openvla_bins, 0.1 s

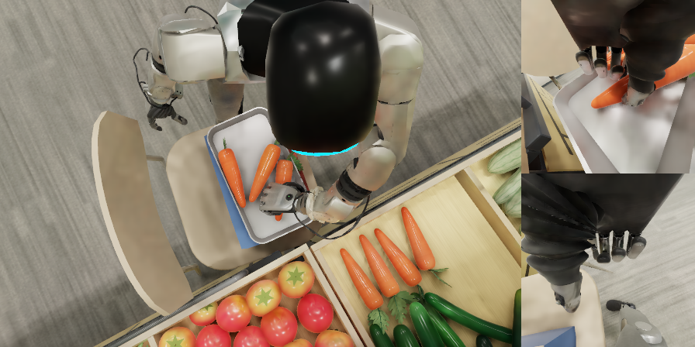R -230 -138 1037, 57 33 75, 82 -16 -56, 72, tips -17 -65 142, -16 -158 135, 5 -90 98, 16 -93 90, 31 -98 80. L 49 66 949, 4 26 97, -97 -23 10, 18, tips -11 93 134, -14 124 132, -3 95 93, 11 100 86, 25 101 78. Camera 1159, 0 -11 -99

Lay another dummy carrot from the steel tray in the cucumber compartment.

128 128 128 128 128 128 255 128 128 128 128 128 128 128 128 128 128 128 128 128 128 128 128 128 128 128 128 128 33 128 128 128 128 128 128 128 128 128 128 128 128 128 128 128
